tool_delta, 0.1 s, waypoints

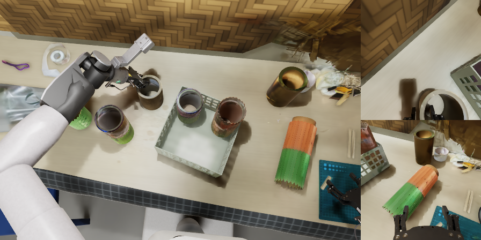R 501 822 38, -22 58 79, 96 0 27, 70. L -139 883 409, 36 89 29, 63 -1 -78, 29. Camera 1010, 0 96 27, 100 0 0

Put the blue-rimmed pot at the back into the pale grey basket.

L508499481500500499501
